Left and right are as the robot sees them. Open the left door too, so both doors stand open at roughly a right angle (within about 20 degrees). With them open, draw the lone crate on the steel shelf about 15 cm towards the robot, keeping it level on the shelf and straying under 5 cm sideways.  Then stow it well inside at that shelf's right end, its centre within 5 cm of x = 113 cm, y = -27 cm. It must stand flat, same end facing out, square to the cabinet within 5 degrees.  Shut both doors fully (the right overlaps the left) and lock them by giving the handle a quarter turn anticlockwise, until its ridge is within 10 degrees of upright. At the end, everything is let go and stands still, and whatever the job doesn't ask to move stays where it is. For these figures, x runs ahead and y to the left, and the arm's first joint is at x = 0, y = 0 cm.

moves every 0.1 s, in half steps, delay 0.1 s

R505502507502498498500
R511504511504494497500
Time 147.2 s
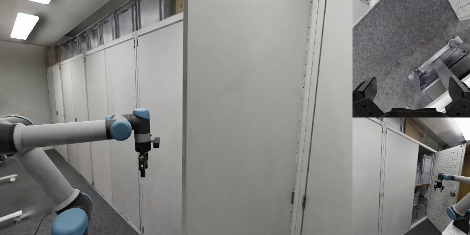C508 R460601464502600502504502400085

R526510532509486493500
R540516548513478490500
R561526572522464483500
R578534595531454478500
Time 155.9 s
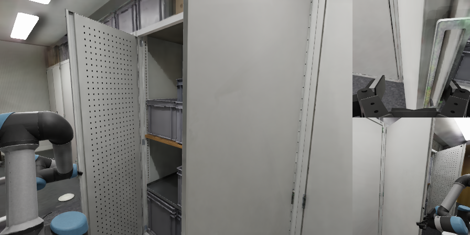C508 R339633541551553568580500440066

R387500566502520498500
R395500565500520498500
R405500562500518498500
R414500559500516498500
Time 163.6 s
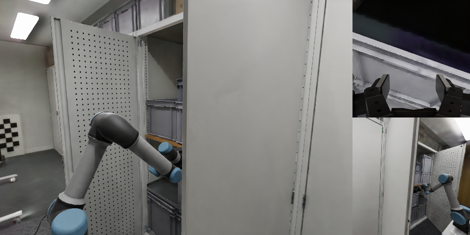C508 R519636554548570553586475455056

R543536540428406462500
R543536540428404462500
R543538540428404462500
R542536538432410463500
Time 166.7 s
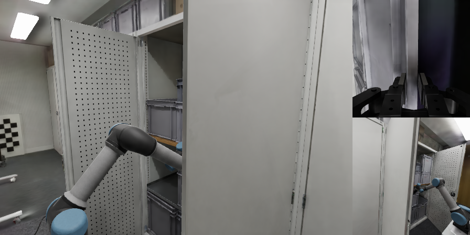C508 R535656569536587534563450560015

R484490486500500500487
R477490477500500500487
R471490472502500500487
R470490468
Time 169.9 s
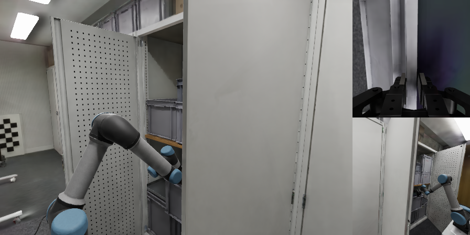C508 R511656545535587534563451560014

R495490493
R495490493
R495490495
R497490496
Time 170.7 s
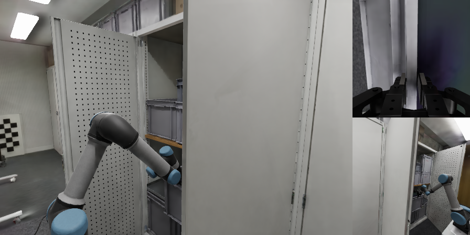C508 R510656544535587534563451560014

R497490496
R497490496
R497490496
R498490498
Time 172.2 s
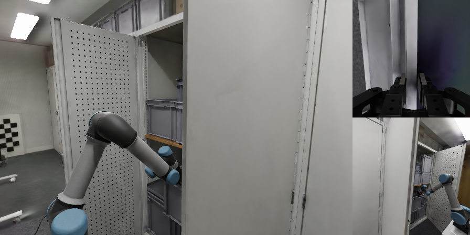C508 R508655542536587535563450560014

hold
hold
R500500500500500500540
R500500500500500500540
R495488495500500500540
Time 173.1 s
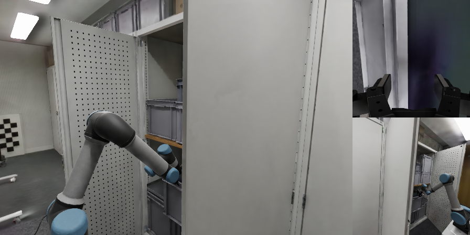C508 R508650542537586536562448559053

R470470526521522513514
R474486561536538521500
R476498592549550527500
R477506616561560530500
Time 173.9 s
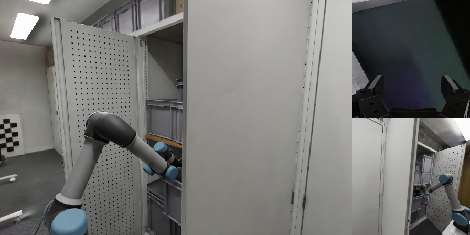C508 R504642560541574553583446511068

R481518647582578539500
R481518645580576539500
R481520643580576539500
R481520633572570536500
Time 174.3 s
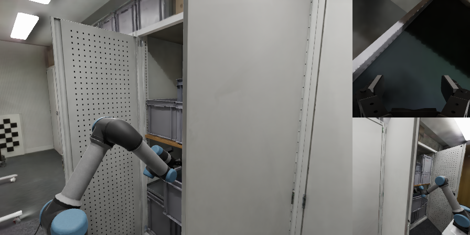C508 R503641578550561561586463466068

R482522625566564533500
R490534610553554527500
R497546598543544524500
R510566582530530518500
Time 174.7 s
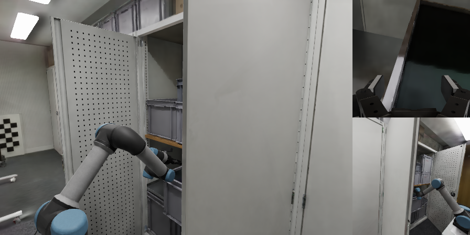C508 R502641594560549563576488436068

R520582567519520512500
R522584549509510507500
R522580535501506504500
R513566522
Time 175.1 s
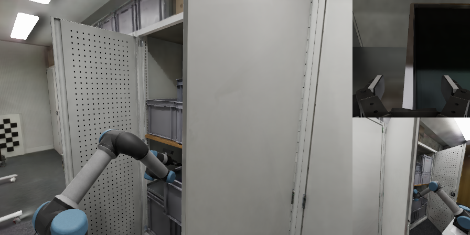C508 R504646603564545562570499428068

R507552511
R501542504
R498536500
R496532499
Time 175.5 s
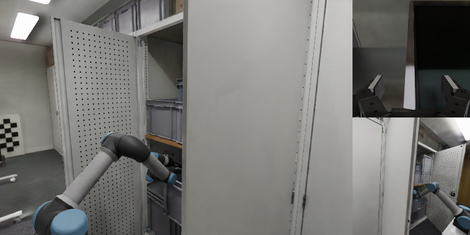C508 R506649605565545562569500428068

R496532498
R496528498
R496522498
R496514498
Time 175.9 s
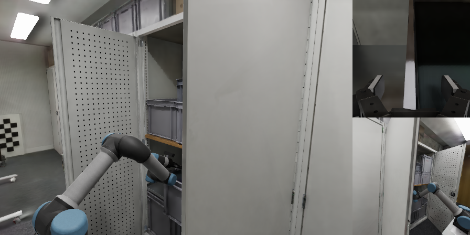C508 R506652605564546561569499428068

R498508498
hold
hold
R500496500
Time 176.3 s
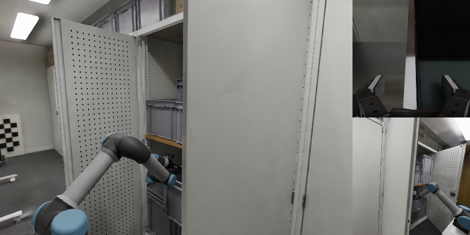C508 R505654605564547561569499428068

R500494500
R500494500
R502494500
R502494502
R502494502
R502494502
R502494502
R500494500
R500494500
R500496500
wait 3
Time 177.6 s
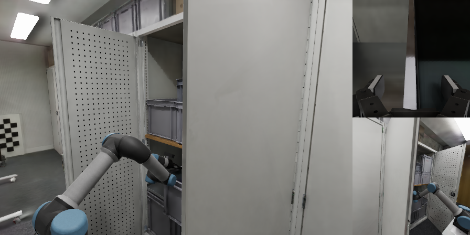C508 R505653605564547561569499428068

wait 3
R498500504500500500460
R495500505500500500460
R495500505500500500460
R495500505
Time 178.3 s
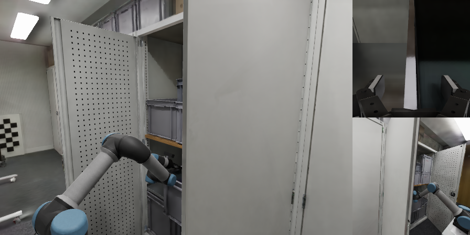C508 R505653605564547561569499428060

R496500503500500502460
R498502502500500502460
R502498500500500502472
R506492497500500500473
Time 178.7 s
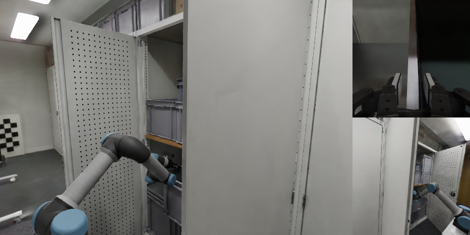C508 R505653606564547561569499428021

R517492492500500500486
R528492487500500500487
R539492483500500500487
R547492478
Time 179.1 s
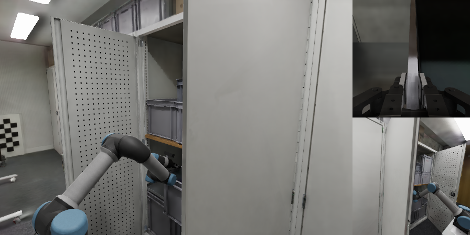C508 R505653605564547561569500428014

R551492476
R554492475
R556494473
R549494476
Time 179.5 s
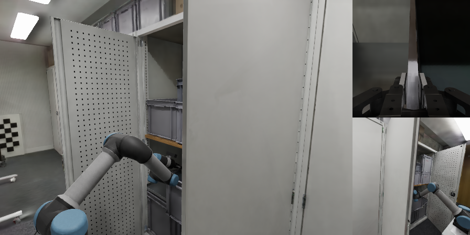C508 R510653604563548561569500428014

R549494476
R549492476
R552492474
R554492475
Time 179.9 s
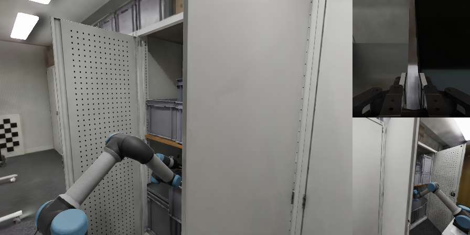C508 R515653601563548561569500428014

R556494473
R558494473
R558494473
R551494478
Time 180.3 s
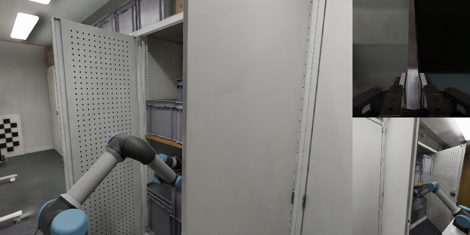C508 R520652599563548561570500428014

R549494478
R549496478
R551496476
R554498475
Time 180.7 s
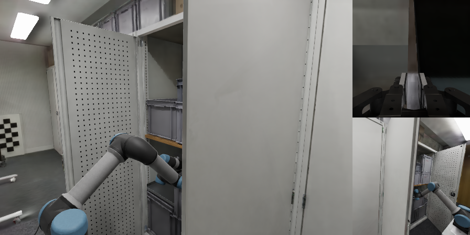C508 R525652597563548561569500428014

R556498473
R558498473
R558498473
R551500476
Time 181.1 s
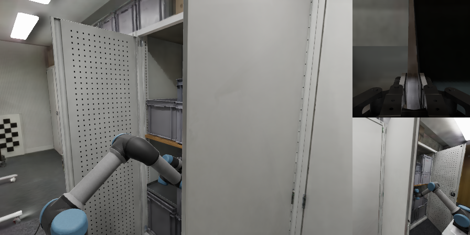C508 R530652594563548561569500428014

R549500476
R549500476
R552500474
R554500475
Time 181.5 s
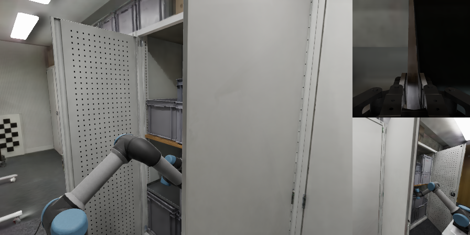C508 R535652592563548561570500428014

R556498473
R558498473
R558500473
R551500476
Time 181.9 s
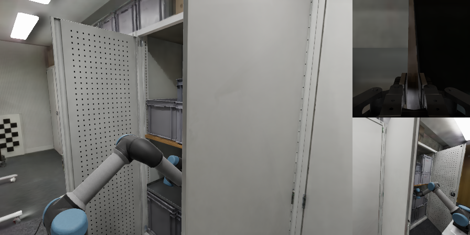C508 R540652590563548561570500428014

R549500476
R549500476
R552500474
R554500473
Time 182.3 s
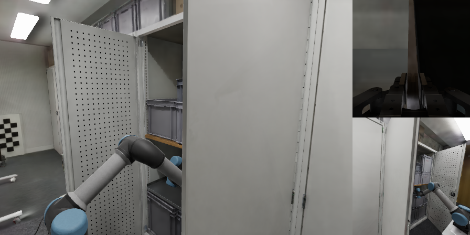C508 R545652588563548561570500428014

R556500473
R556500473
R556498473
R549498476
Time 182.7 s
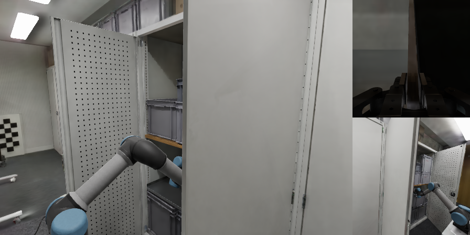C508 R550652585563548561570500428014

R550500474
R550500474
R552500474
R554500473
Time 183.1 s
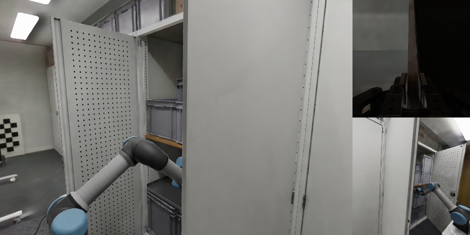C508 R555652583563548561570500428014

R556500473
R556500471
R556500471
R550500474
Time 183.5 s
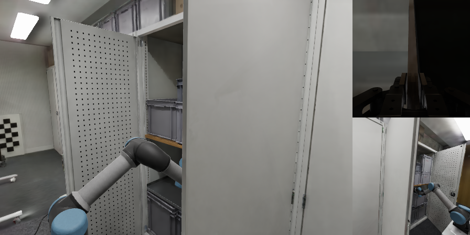C508 R560652581563548561570500428014

R550500474
R552500474
R552498474
R554498473
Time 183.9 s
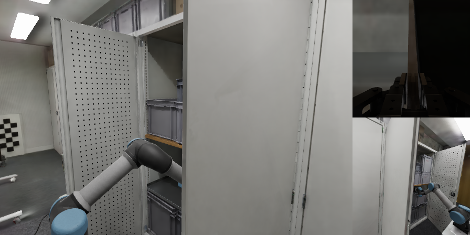C508 R565652579563548561570500428014

R556498471
R556500471
R556500471
R550500474
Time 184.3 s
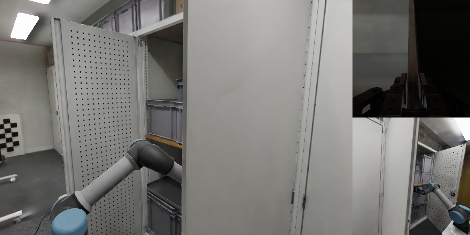C508 R570652577563548561570500428014

R550500474
R550500474
R552500472
R554500473
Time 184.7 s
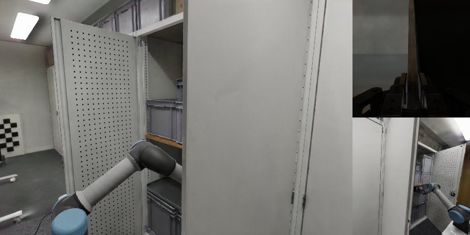C508 R575652574563548561570500428014

R554500471
R554500471
R554500471
R550500472
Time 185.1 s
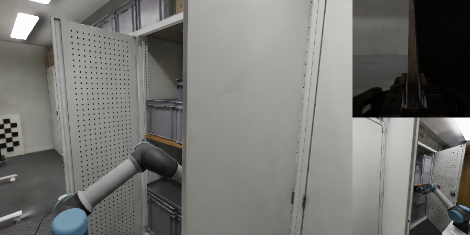C508 R581652572563548561570500428014

R548500474
R544500475
R541500477
R539500479
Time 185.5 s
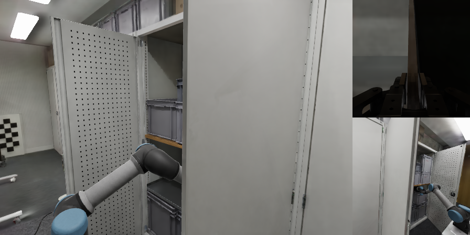C508 R585652570563548561569500428014

R537500479
R535500480
R531500480
R529500482
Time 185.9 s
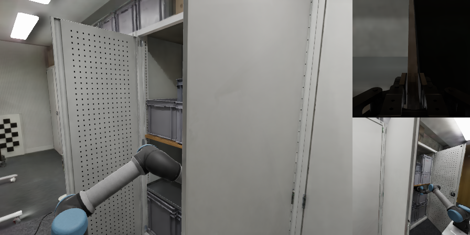C508 R588652569563548561569500428014

R527500481
R526500483
R524502483
R524502485
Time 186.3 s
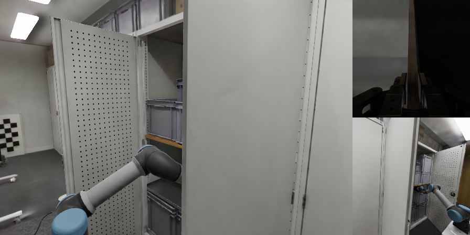C508 R591651568563548561570500428014

R522502485
R520500486
R520500486
R518500486
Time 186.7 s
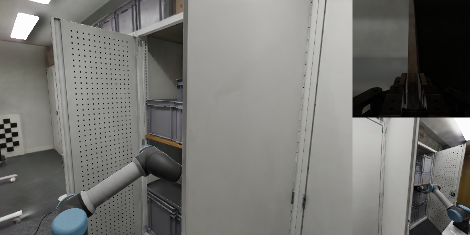C508 R592652567563548561569500428014

R518500486
R518500486
R518502486
R518502486
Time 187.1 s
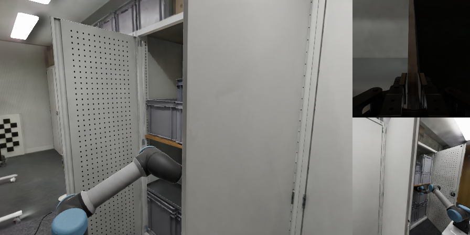C508 R593651567563548561569500428014

R518502486
R518500486
R516500488
R516500488
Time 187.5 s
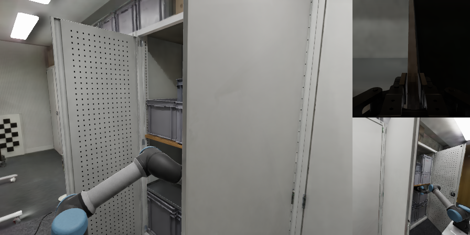C508 R594652566563548561569500428014

R516500488
R514500488
R511502489
R511502489
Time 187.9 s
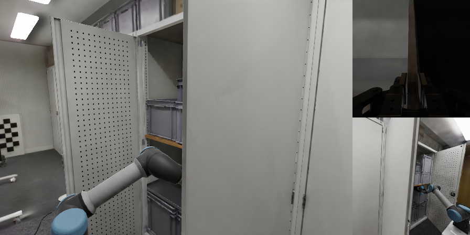C508 R595651566563548561569500428014

R509502489
R509502489
R509500491
R507500493
R507500493
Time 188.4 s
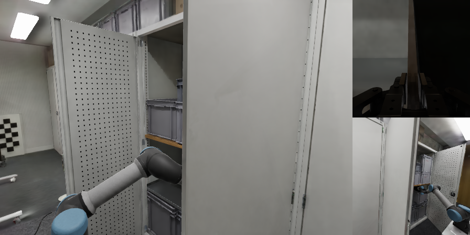C508 R595652565563548561569500428014

R507500493
R507500493500502498540
R505498495500502498540
R492498485500502498540
R479496473500500498540
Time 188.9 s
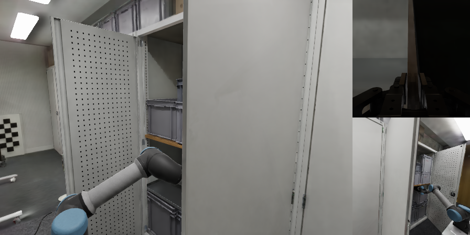C508 R596652565564547561569500428020

R445496444500500500540
R412494416500500500540
R377482389500500500533
R352470368500500500531
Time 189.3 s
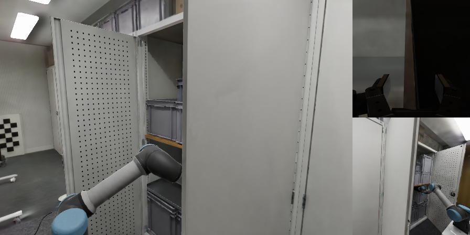C508 R591651559565547560569499427059

R318452363500498502520
R292438364500498502507
R255434386
R228436408
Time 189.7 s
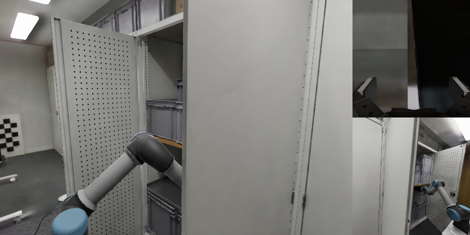C508 R572646543565547560569499427085

R207440428498498502500
R195442442
R187444453498498504500
R185446459
